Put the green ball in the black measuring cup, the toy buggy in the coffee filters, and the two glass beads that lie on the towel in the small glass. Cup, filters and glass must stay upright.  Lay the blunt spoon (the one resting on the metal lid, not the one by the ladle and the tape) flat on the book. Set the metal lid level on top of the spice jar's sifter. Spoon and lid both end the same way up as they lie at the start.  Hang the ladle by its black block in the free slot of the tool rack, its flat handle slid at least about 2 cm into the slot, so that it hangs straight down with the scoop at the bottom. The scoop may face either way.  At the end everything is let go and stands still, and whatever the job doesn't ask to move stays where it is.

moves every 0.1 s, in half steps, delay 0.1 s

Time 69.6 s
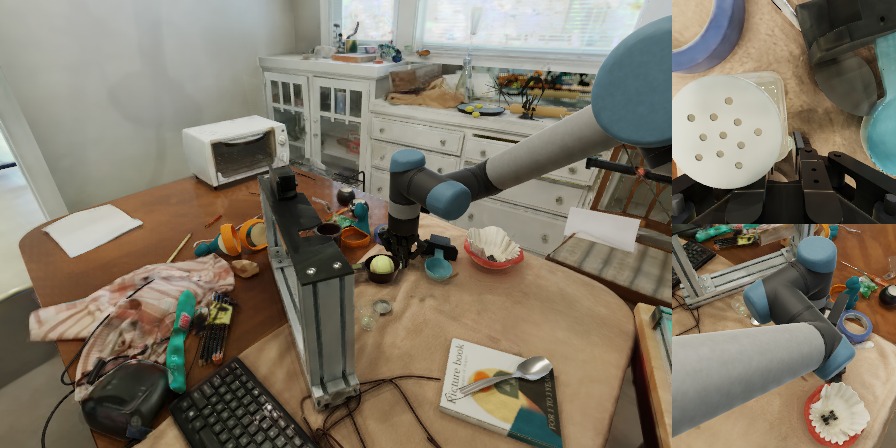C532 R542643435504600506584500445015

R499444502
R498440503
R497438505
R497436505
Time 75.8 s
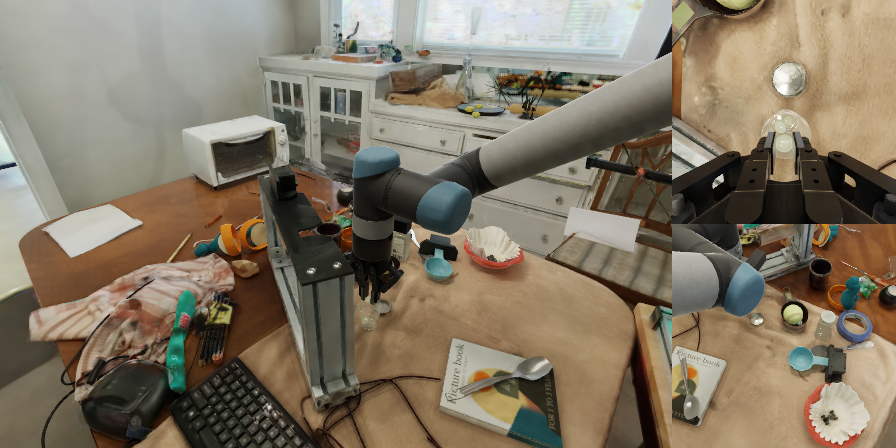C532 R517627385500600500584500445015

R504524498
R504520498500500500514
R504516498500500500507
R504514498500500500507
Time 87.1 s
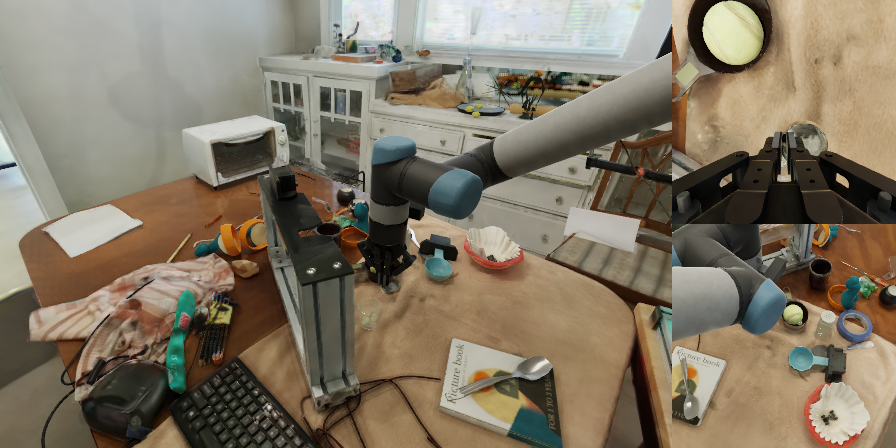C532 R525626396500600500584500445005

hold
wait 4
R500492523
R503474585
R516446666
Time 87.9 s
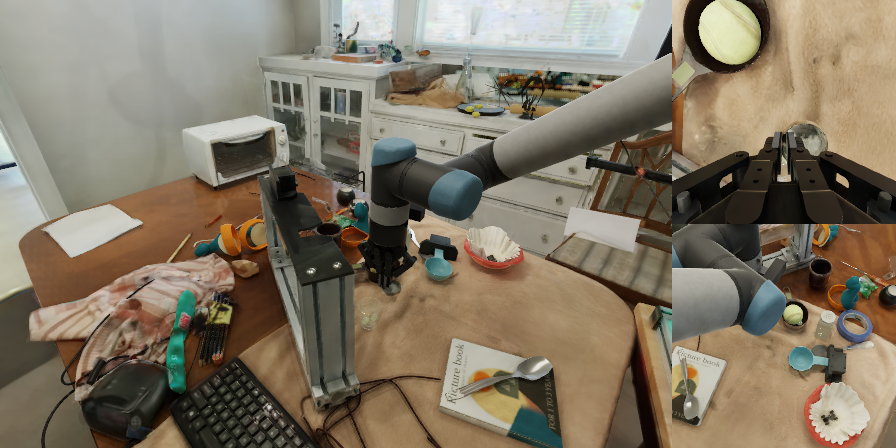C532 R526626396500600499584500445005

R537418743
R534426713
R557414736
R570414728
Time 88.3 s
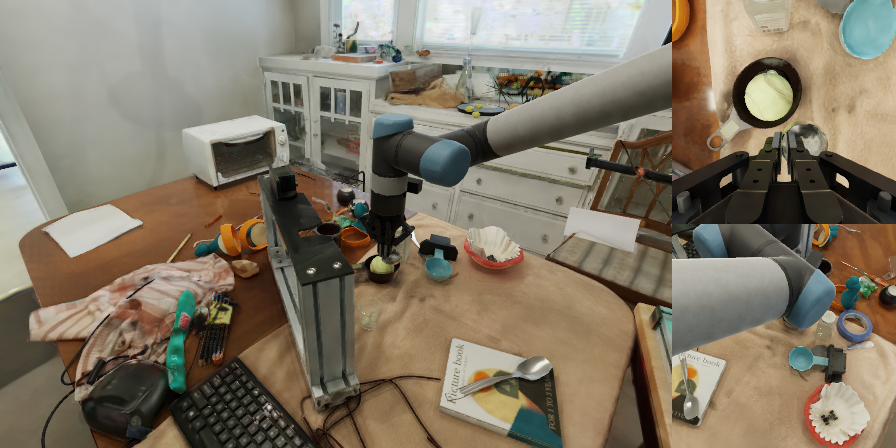C532 R529618421500600499584499445005

R570424697
R553442644
R537462592
R520476550
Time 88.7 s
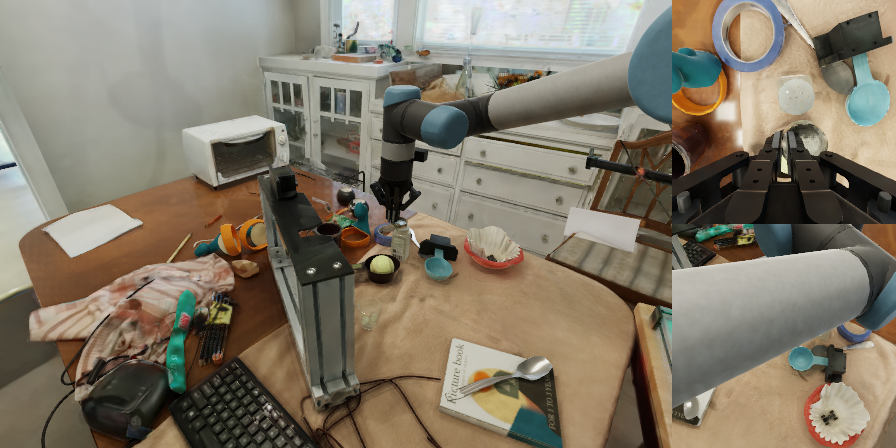C532 R536610442500600499584499445005

R510486525
R505492515
R502494508
R500496507
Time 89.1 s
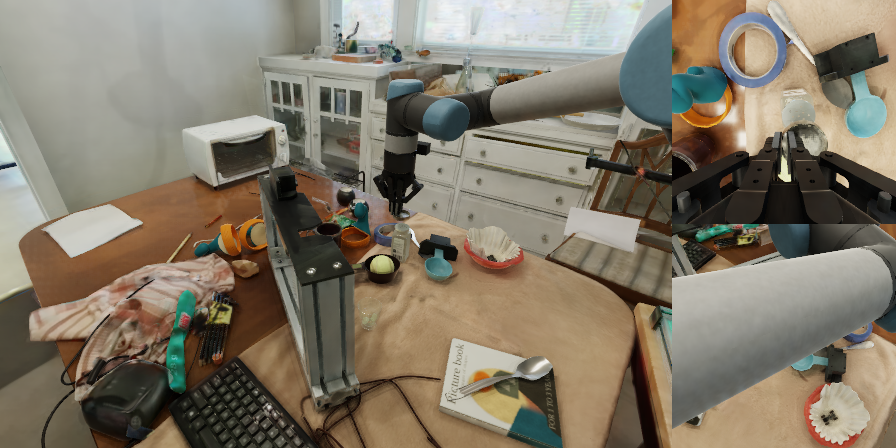C532 R537609445500600499584499445005

R500496504
hold
hold
hold
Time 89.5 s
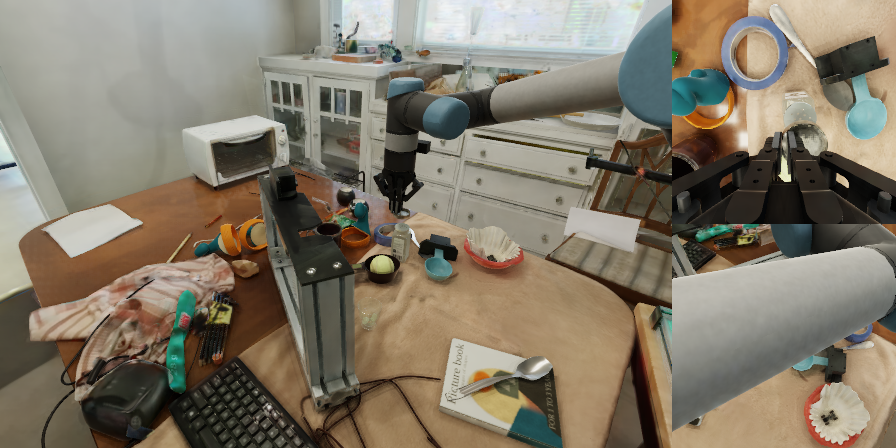C532 R538609446500600500584500445005

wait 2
R502510501
R505520503
R507530507
R511536509
R510540511
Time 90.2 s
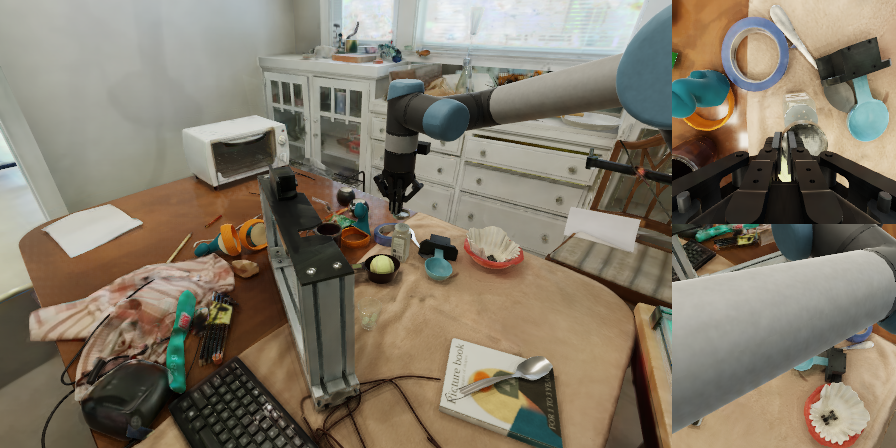C532 R538610447500600500584500445005

R511542512
R509538508
R507534504
R506530501
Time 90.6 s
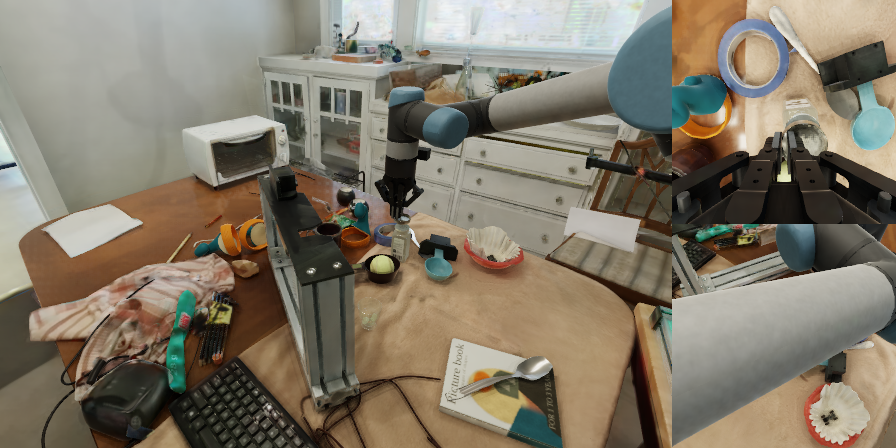C532 R539614448500600500584500445005

R504526500
R503522499
R503520499
R504516498
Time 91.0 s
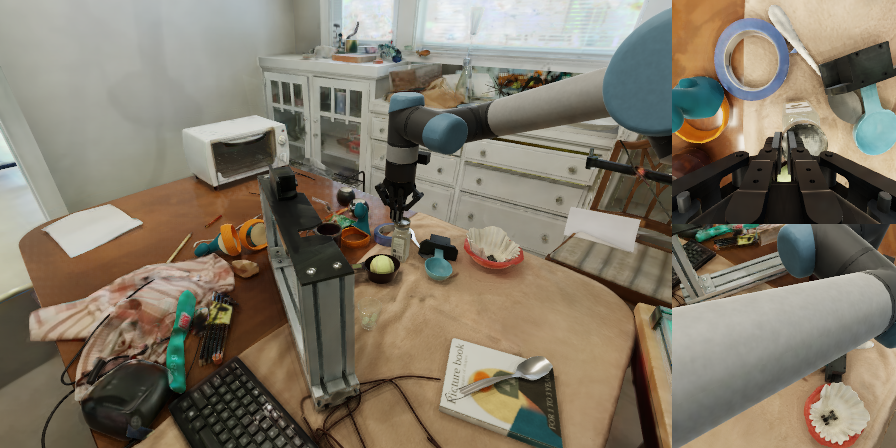C532 R539617448500600500584500445005

R502514497
R502510497500500500514
R502508497500500500513
R502506497500500500513
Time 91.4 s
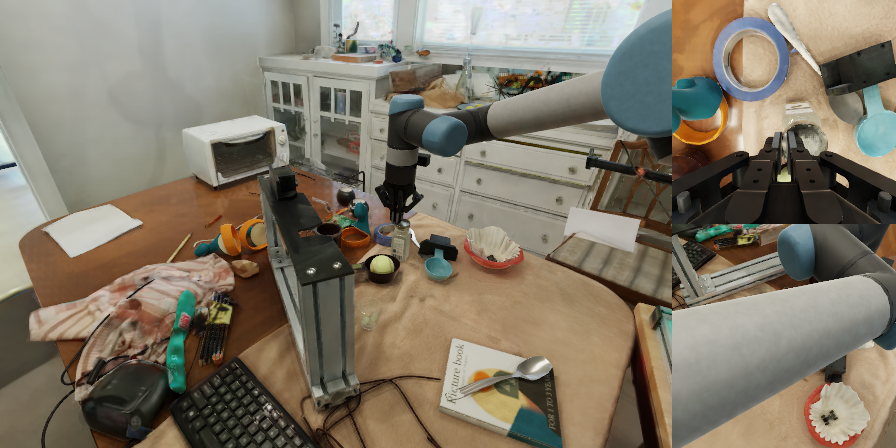C532 R539618448500600500584500445005

R501506498500500500513
R501504498
hold
hold
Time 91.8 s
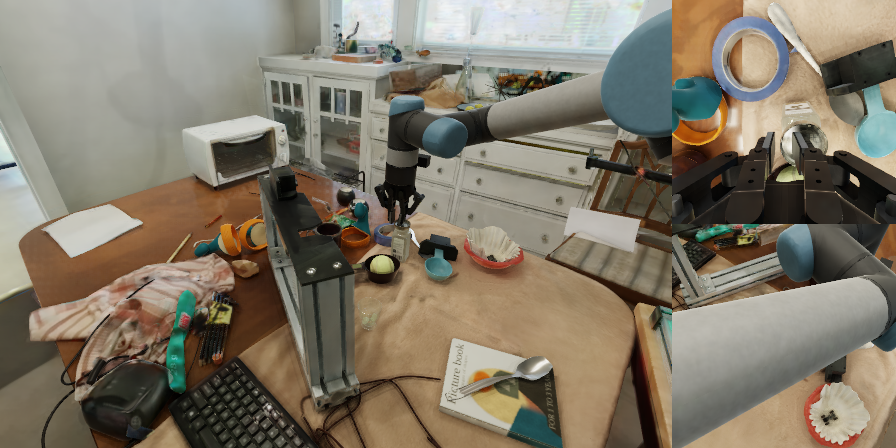C532 R539619448500600500584500445018

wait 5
R501488498
R500476500
R500464500
R499454502
R498444503500500500540
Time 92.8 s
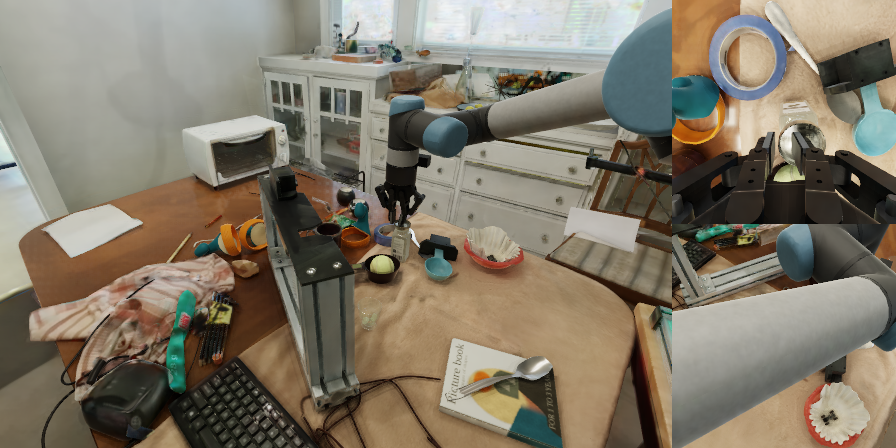C532 R539618447500600499584499445018

R498440503502500501540
R497448505502500501540
R499460506502500501540
R499470506503500502540
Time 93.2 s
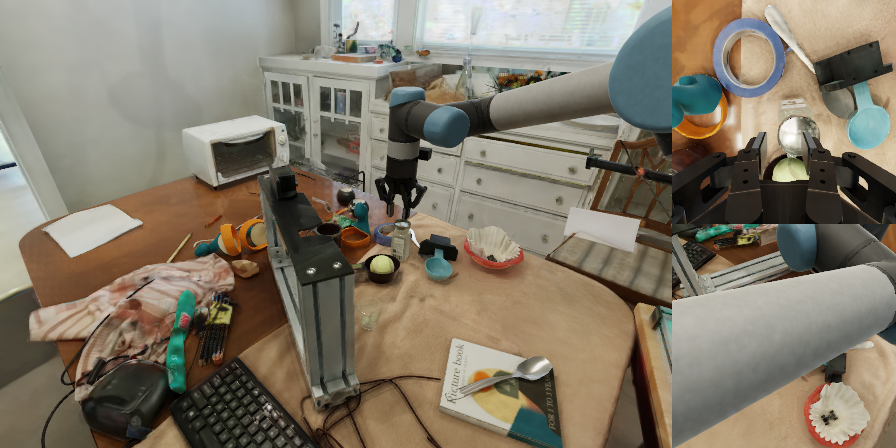C532 R540613447501600498584499445045

R499476506503500502527
R497480505503500502514
R497482505502500501514
R497486505
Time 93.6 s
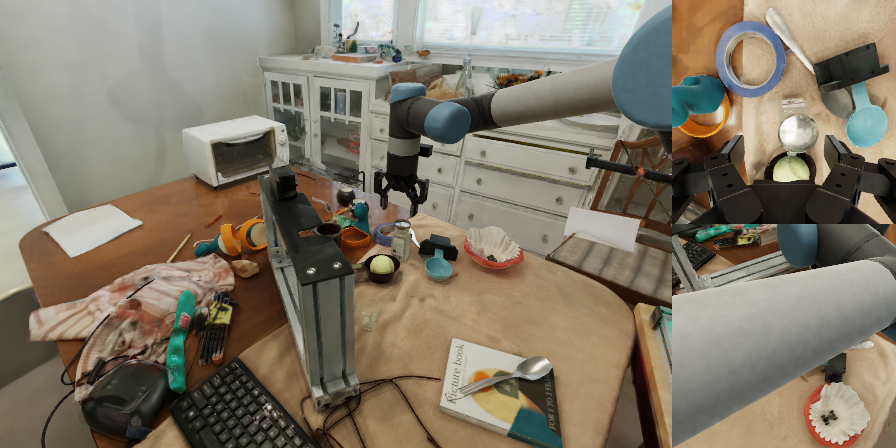C532 R540611448500600499584499445071

R498490503
R498494503
hold
hold
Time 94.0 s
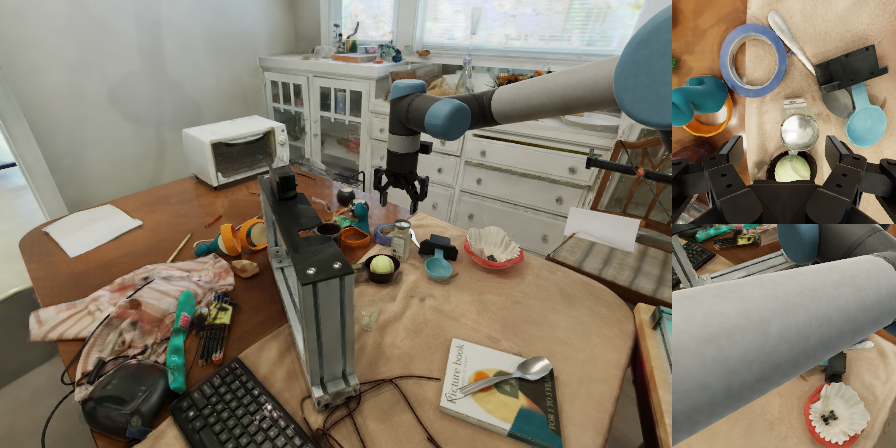C532 R539610448500600499584500445072

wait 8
R507506500497498501500
R528516504487490499500
R557528507473482502500
R588538510456472506500
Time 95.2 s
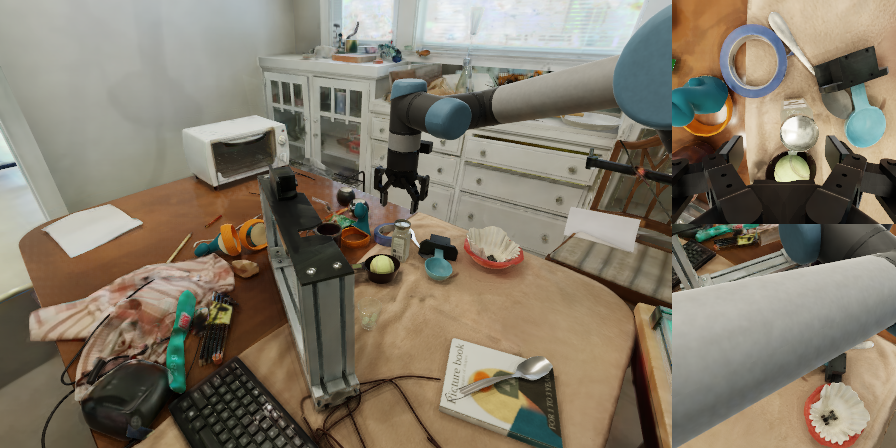C532 R540610448500600498584499446072

R616542511443464512500
R634538508433460520500
R641530506430460529500
R635518502433464536500
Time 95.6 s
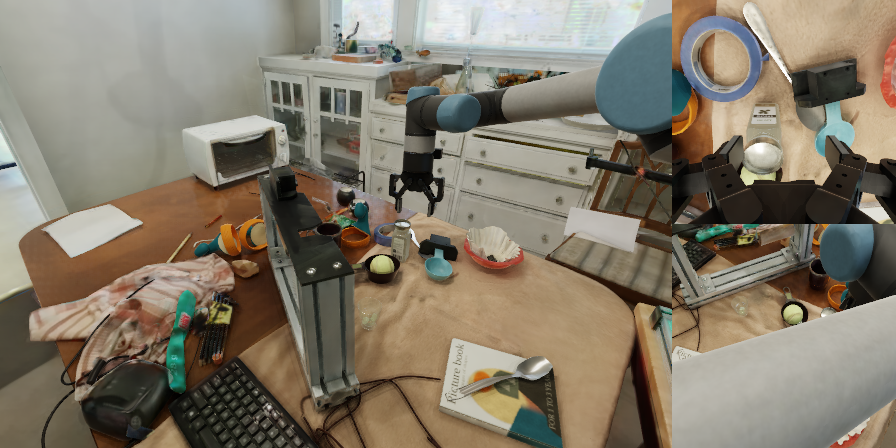C532 R553615450498597476591492460072

R618508501443472538500
R590502500456480532500
R559500499472488522500
R535498501484494514500
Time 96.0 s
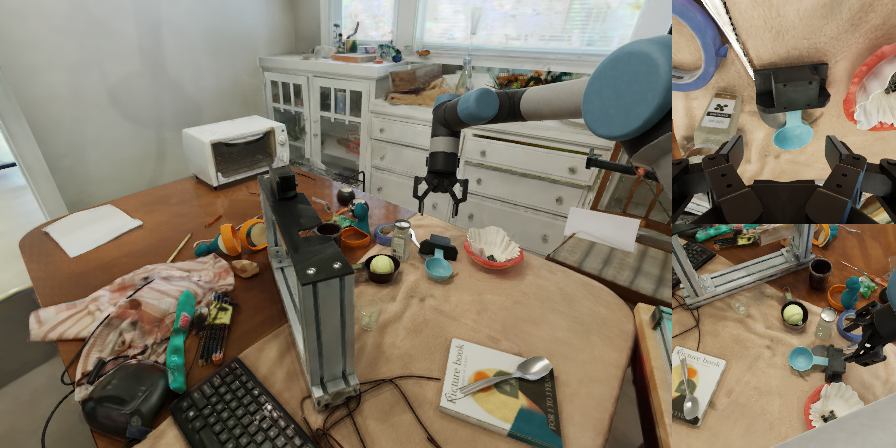C532 R567617450490587452596497473072

R519500500491496506500
R509500501
hold
hold
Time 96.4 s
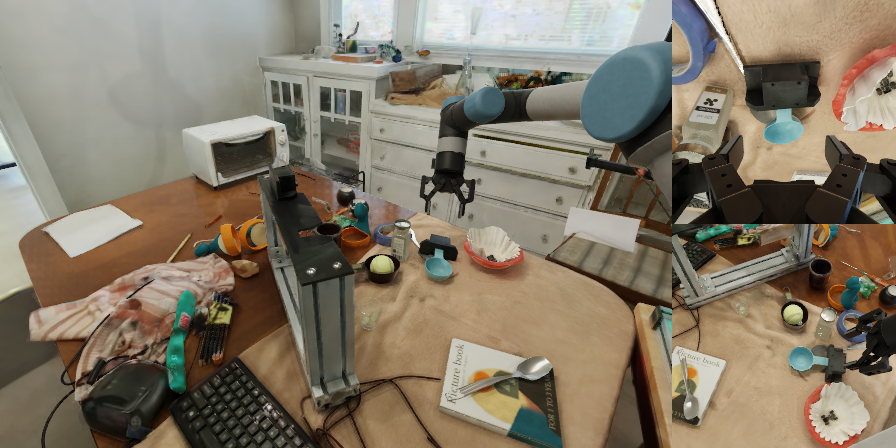C532 R571616449487584448597499476072

hold
hold
hold
hold
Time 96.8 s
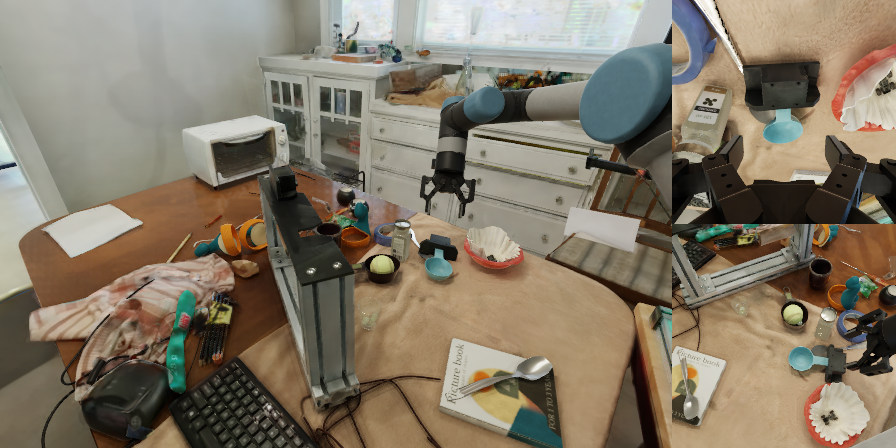C532 R571617450487584447597500476072

R500506500505502508500
R500512500509502515500
R500518500514502523500
R500518500518502528500
R500522500514502523500
R498528499511500516500
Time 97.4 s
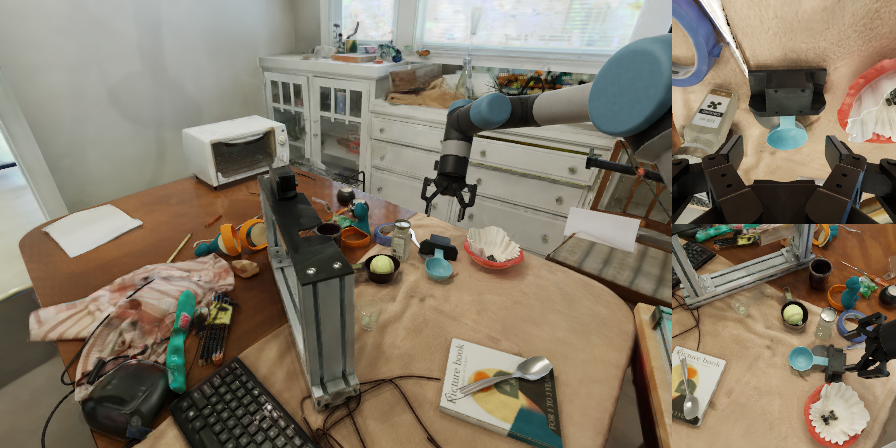C532 R571619450480585451597508475072

R499532497506500509500
R499534497504500505500
R499536497
R499538497
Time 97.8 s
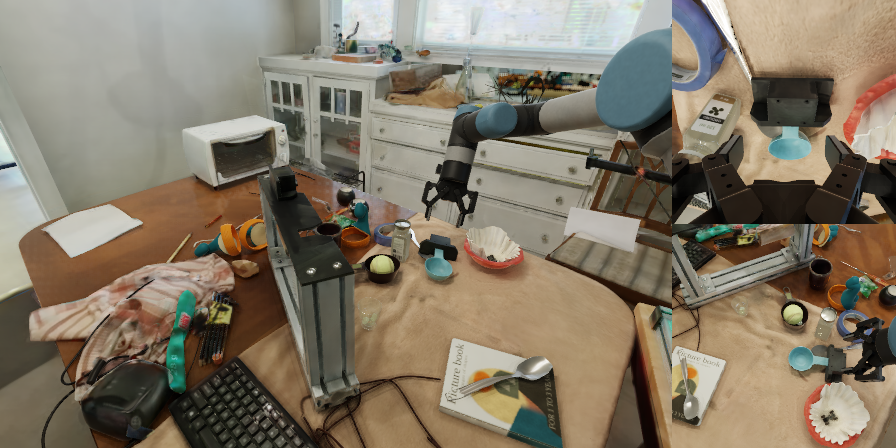C532 R571623450476586455596514475072

R499542497
R500544496
R500546496
R500548496
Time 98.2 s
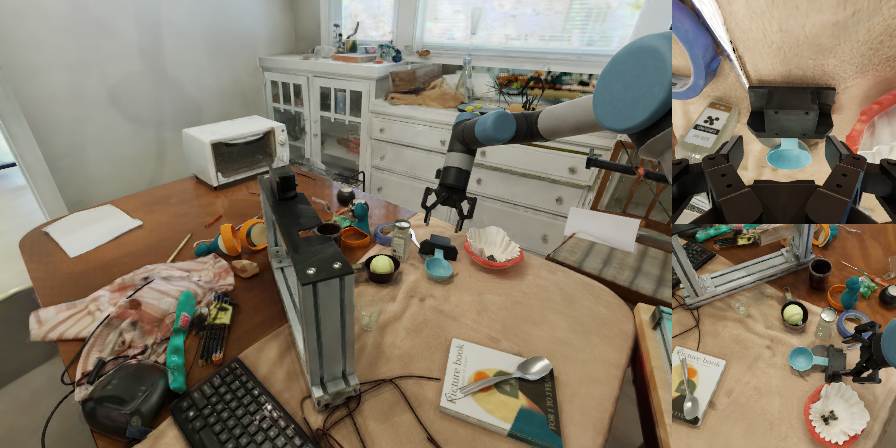C532 R571627450476586455596514475072

R500548496
R500548496
R500548496
R500548496
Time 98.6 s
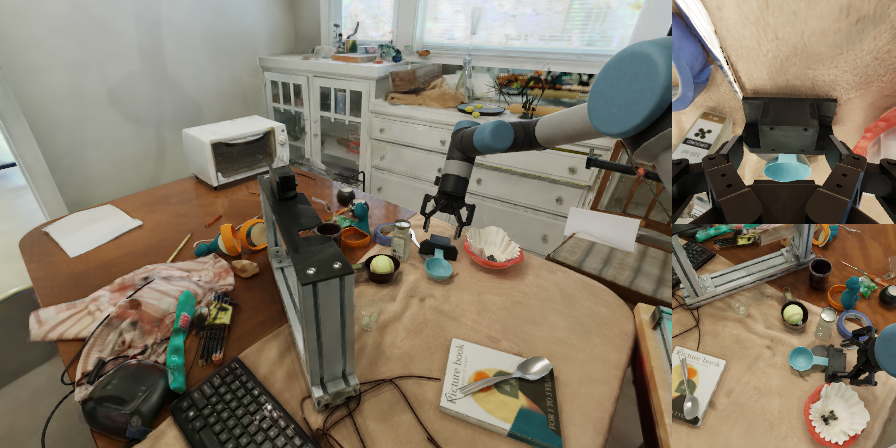C532 R571633450476586455596514475072

R500540496
R500534496
R500526496
R500520496
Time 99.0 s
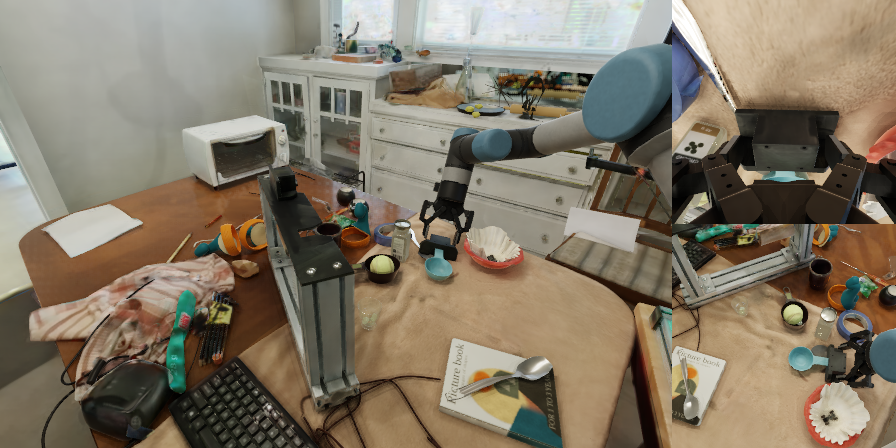C532 R571637450476586455596514475072

R500514496498500499460
R500510496498500499460
R500508496500500500460
R499504497
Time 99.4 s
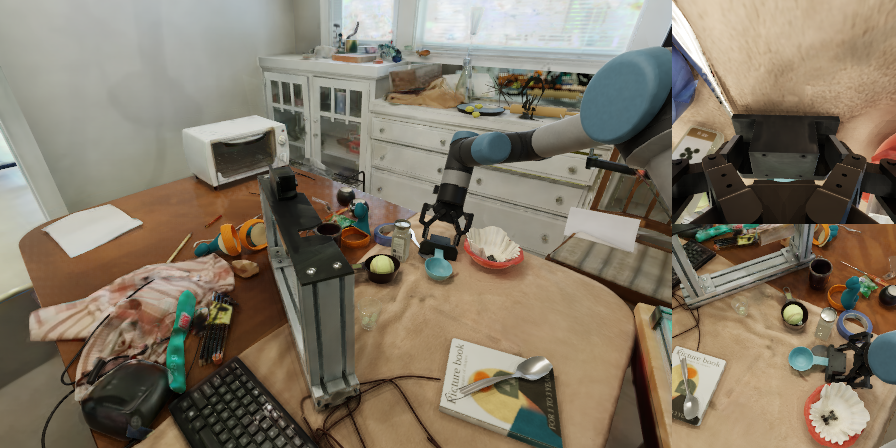C532 R571639450476586455596514475065

R499504497500500500460
R499502497500500500460
R500502496500500500460
R500502496500500500460
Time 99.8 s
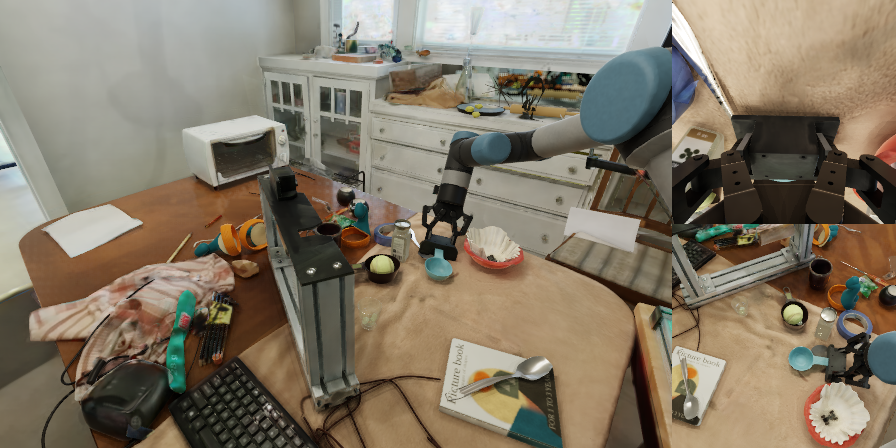C532 R571639450476586455596514475051

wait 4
R500490496
R500478496
R500466496
R499456497
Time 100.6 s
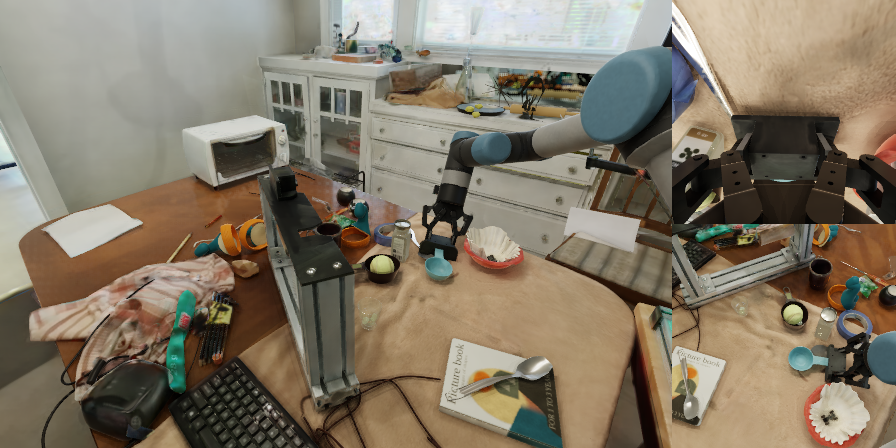C532 R571639450476586455596514475051

R500448500
R499444502
R499442502
R499440502
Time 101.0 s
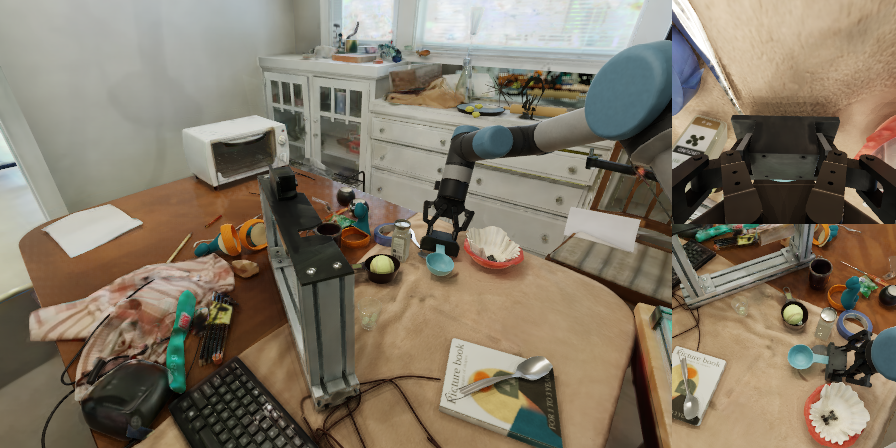C532 R571634449476586454596514475051

R499440502
R499438502
R499438502
R498438503
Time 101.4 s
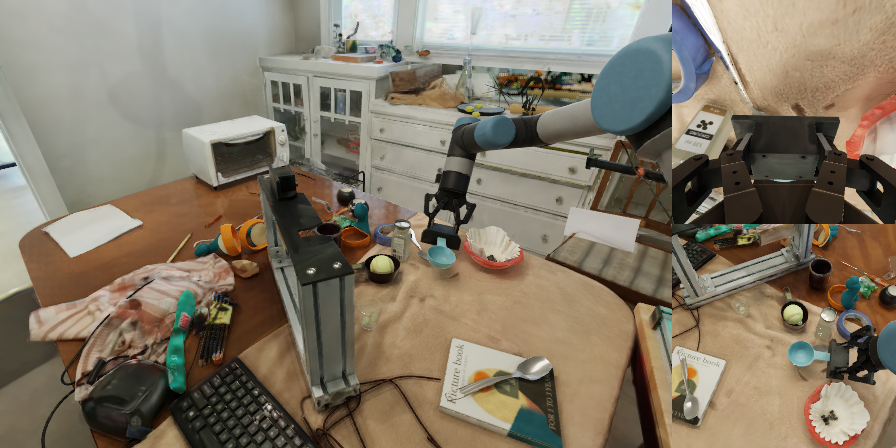C532 R571629449476585454596514475051

R498438503
R498438503
R499438502
R499438502
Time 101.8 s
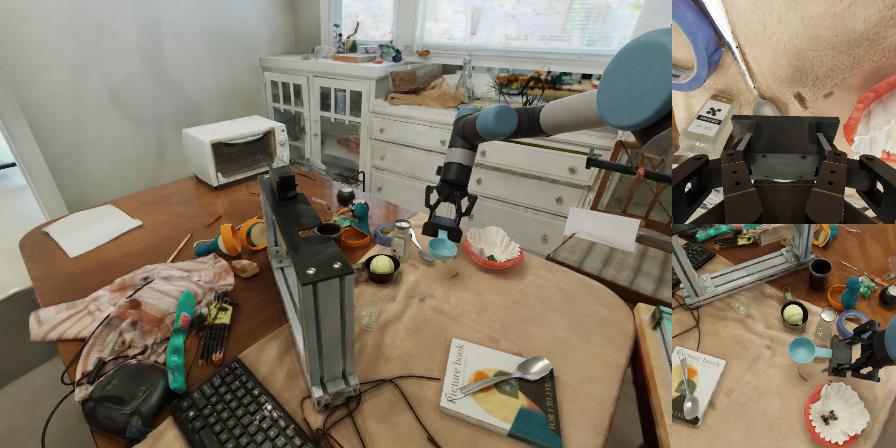C532 R571623449476585454596514475051

R499438502
R499438502
R499450502
R499462502
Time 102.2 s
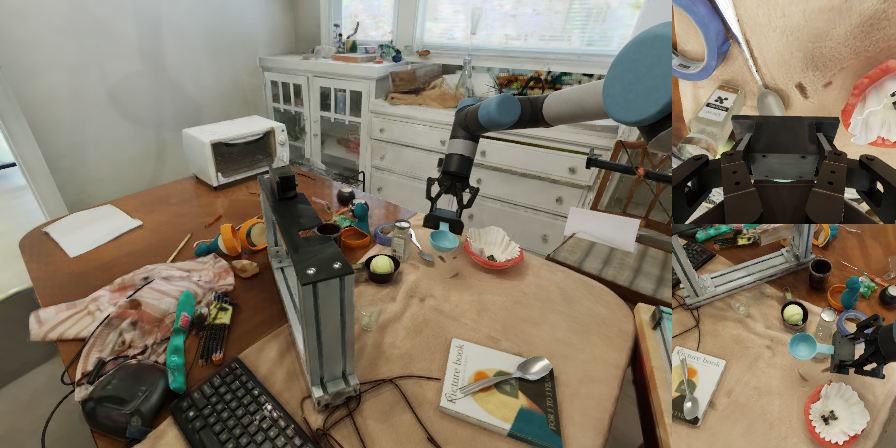C532 R571616449476585454596514475051

R499472502
R499480502
R499486502
R499492502
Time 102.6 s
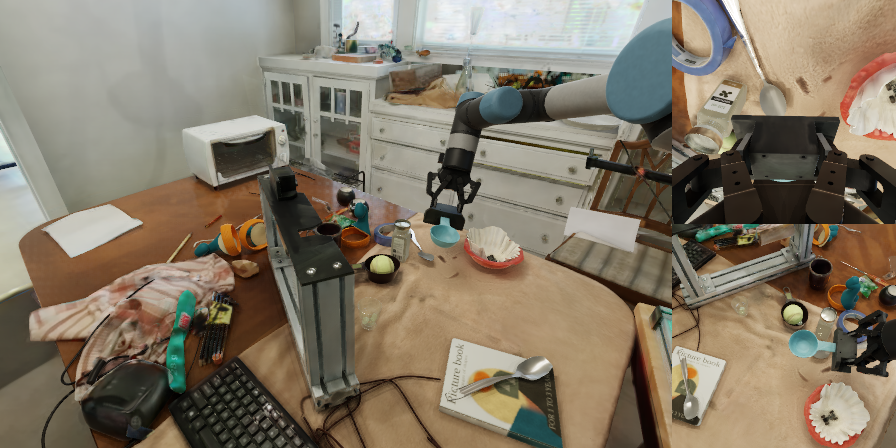C532 R571613449476586455596514475051

hold
hold
hold
hold
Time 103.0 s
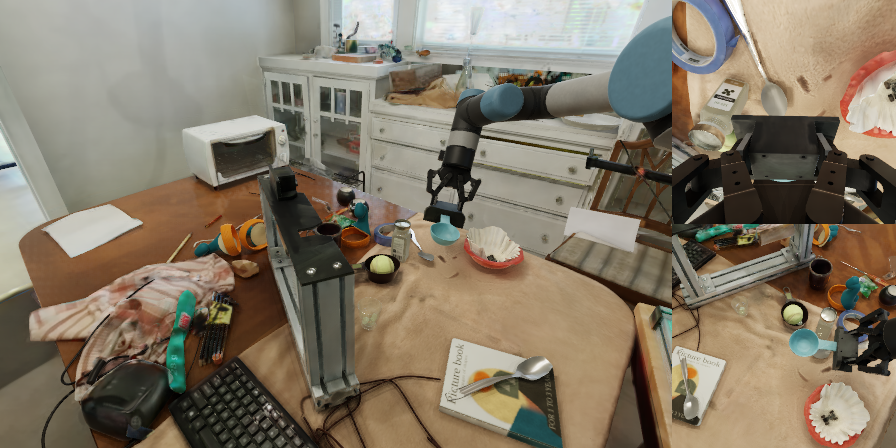C532 R571612450475586455596514475051

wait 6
R497502498499498502490
R487500494503494507490
R469496490508486514490
R448490481516476524490
R427480473524466534490
R407470463532456544490
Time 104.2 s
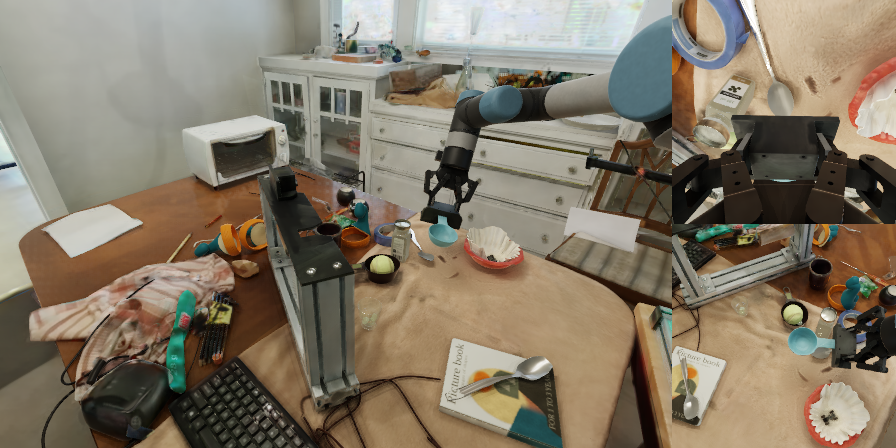C532 R567613449473586457596522482051

R388462453538448552490
R375452440545438559490
R363444428553432566490
R356434414560424570490
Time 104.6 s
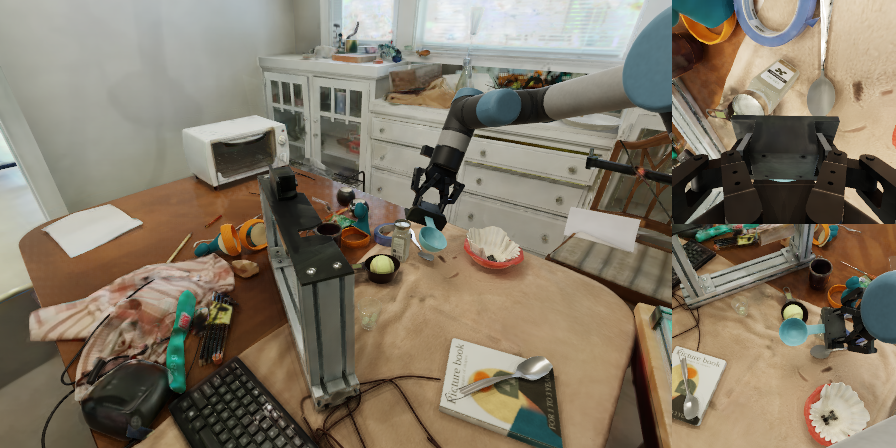C532 R555609444464585462591540504051

R352426400565420574490
R352418386570416577490
R355410374574414577490
R361404361579412578490
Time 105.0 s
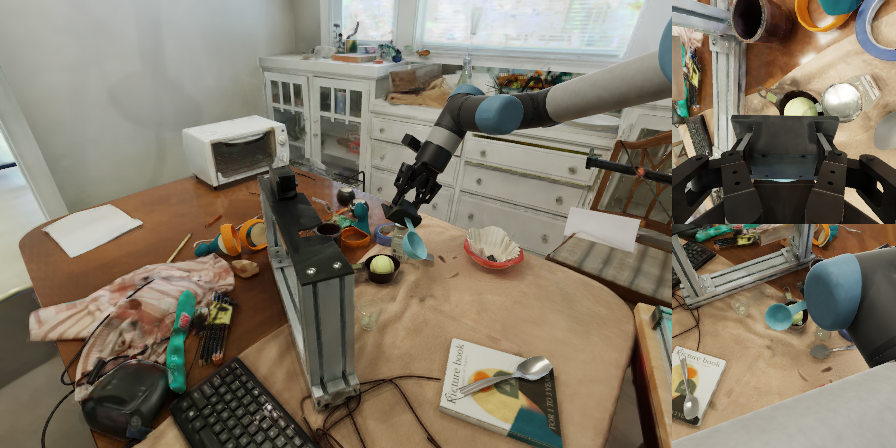C532 R538602433450581470568559544051

R372400351582414577490
R384398342583416575490
R396398338581420574490
R412402336579424571490
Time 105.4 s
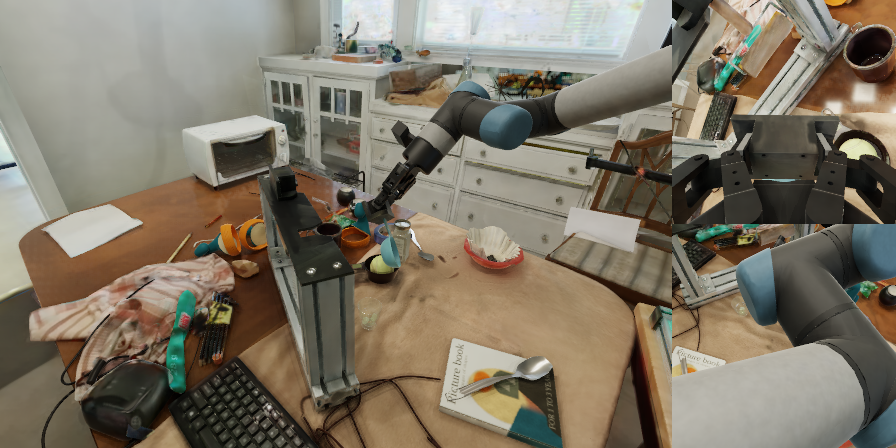C532 R522591417435571474527553580051

R426406340575430566490
R440414347571436561490
R452422359563444554490
R464432376554454546490
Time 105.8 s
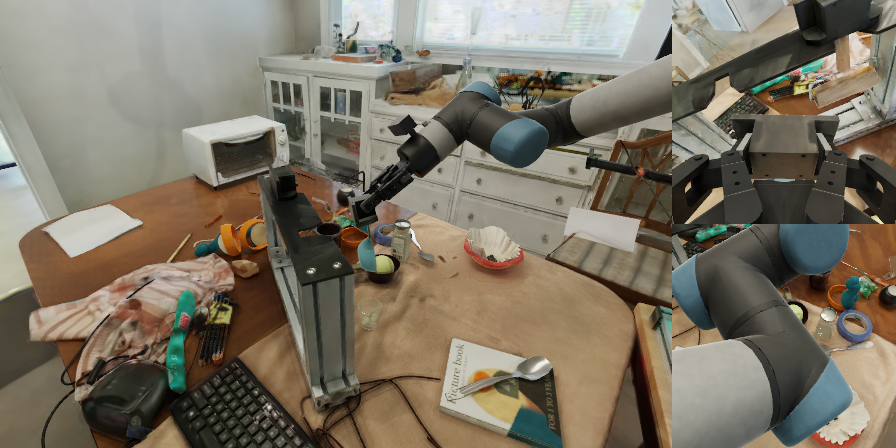C532 R512580398424560474488527595051

R475444397545464538490
R484458424532474527490
R490472449522484518490
R495482471511490512490
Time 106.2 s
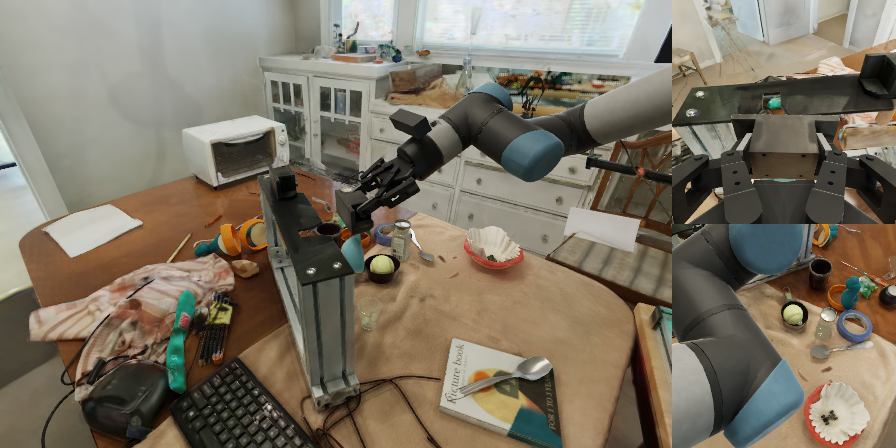C532 R508574386419552472470505595051

R497488482506494506490
R499492490
R500494493
R500496496
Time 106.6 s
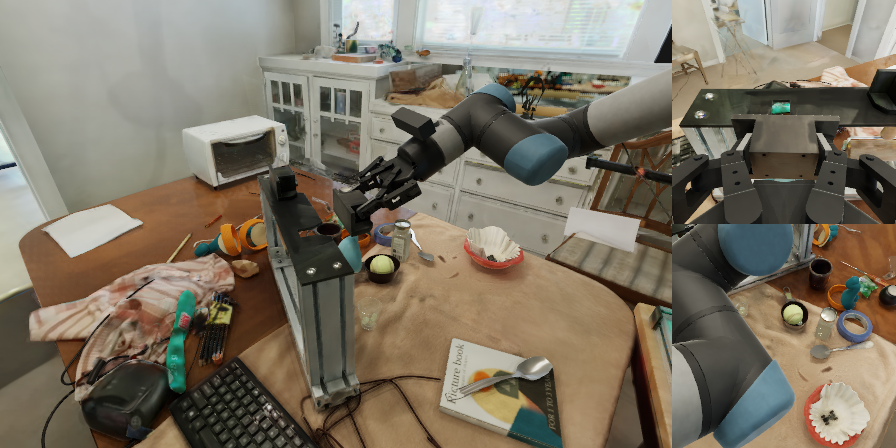C532 R508572383419550471467501594051

R500496496
R499496497
hold
hold
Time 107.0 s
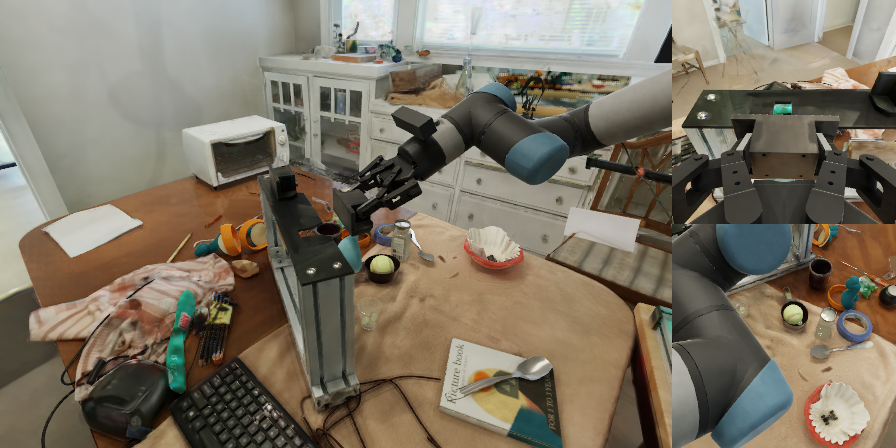C532 R508572383419550471466500594051

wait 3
R489502498
R480502494
R469502490
R462502488
R458502488
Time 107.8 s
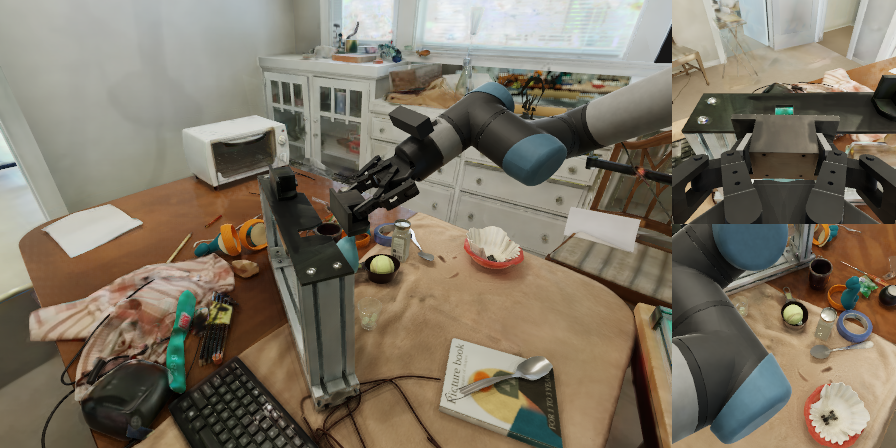C532 R506571382419550471466500594051

R456502487
R456504487
R456504487
R458504488
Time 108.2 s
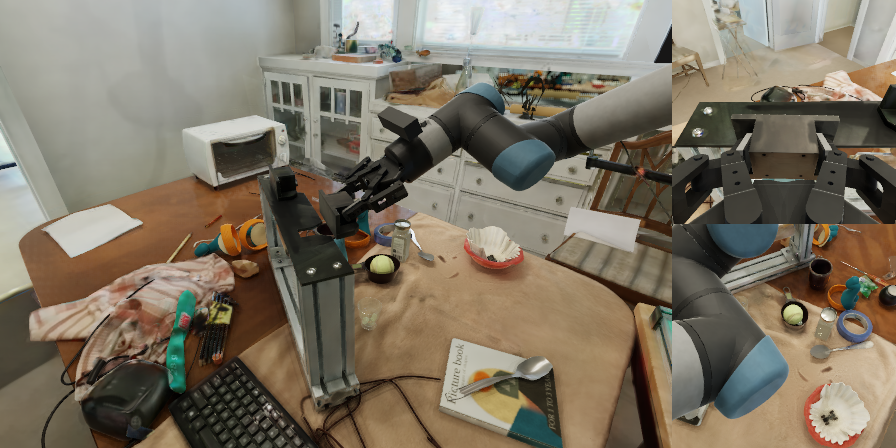C532 R501571379419550470466500594051

R460504489
R460504492
R460504492
R460504492
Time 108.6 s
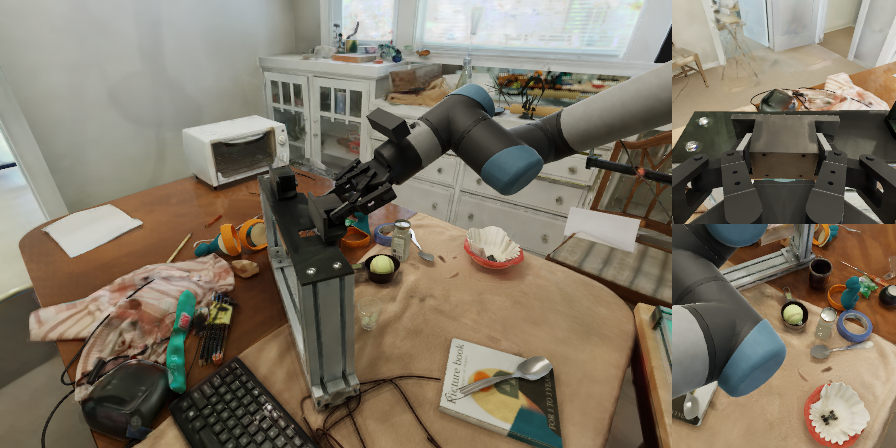C532 R496571378419550470466500594051

R462504493
R463504491
R463504491
R463504491
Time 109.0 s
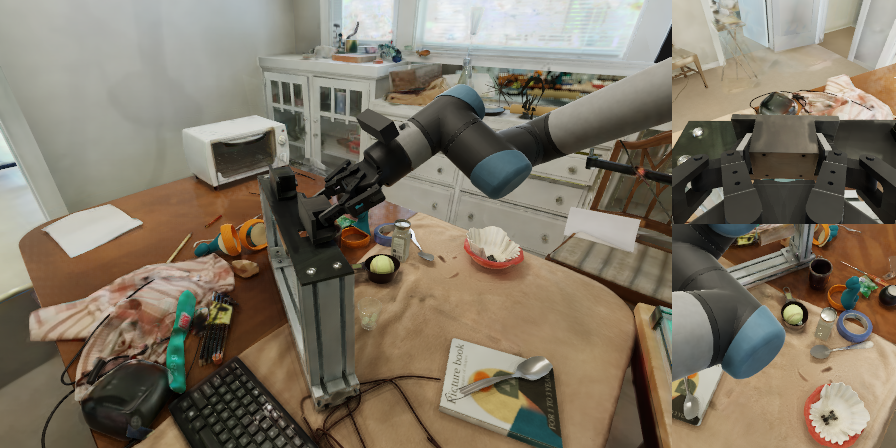C532 R492571376419550470466500594051

R463504491
R467506493
R473506495
R478510498
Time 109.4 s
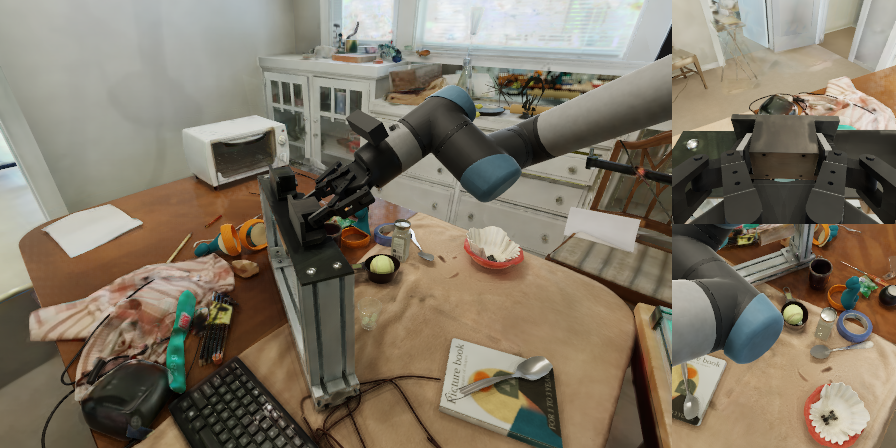C532 R488571375419550470466500594051

R484512499
R490512501
R493512503
R495510504500502500524
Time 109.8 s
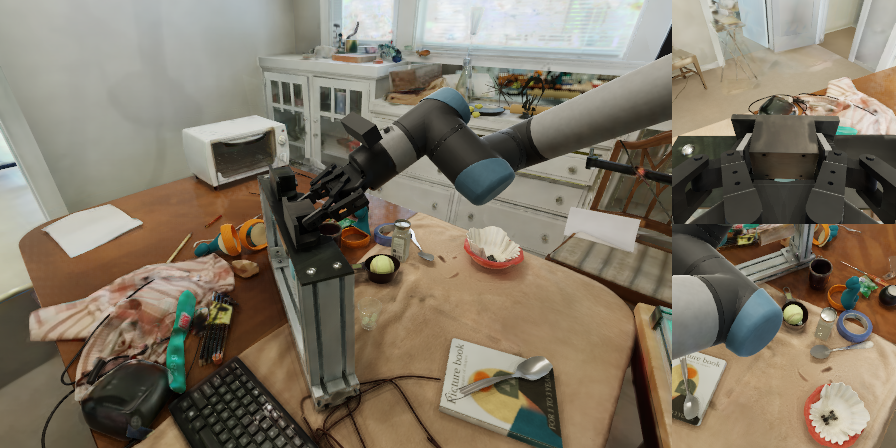C532 R486572374419550470466500594051

R498508503500502500524
R498508503500502500524
R498508503500500500524
R499508502500500500520
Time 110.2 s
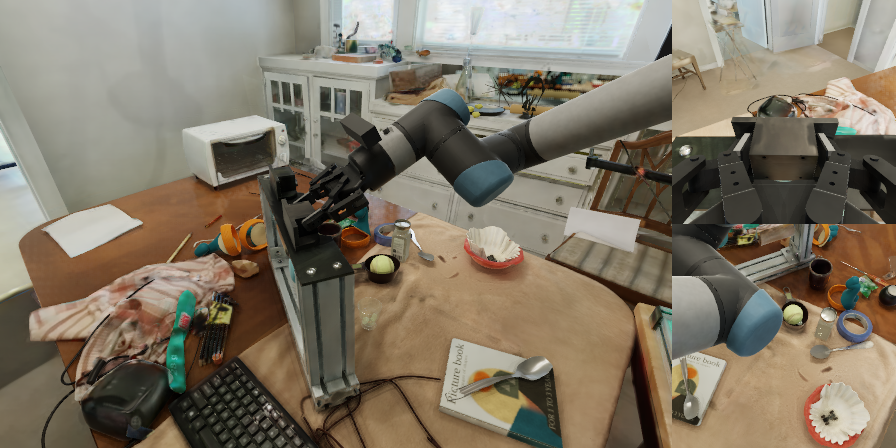C532 R486572374418550471467500594062

R499508502501500498505
R500504500
hold
hold
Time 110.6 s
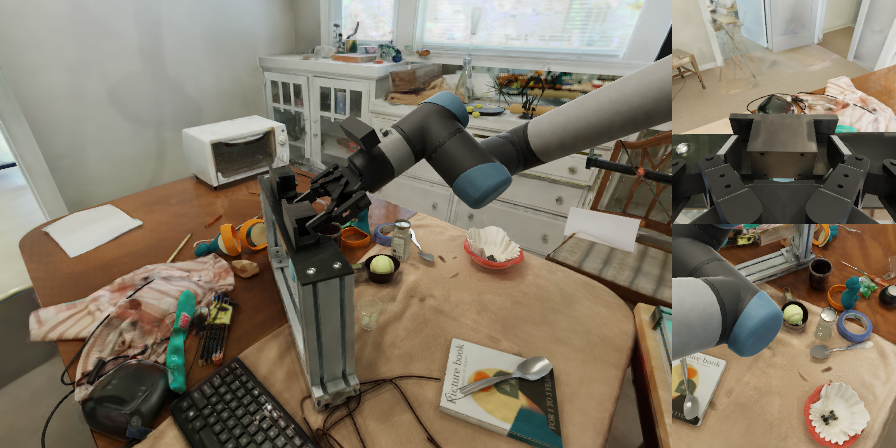C532 R486573374418550471467500594075

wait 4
R508488503
R513482506
R521476508
R526472511
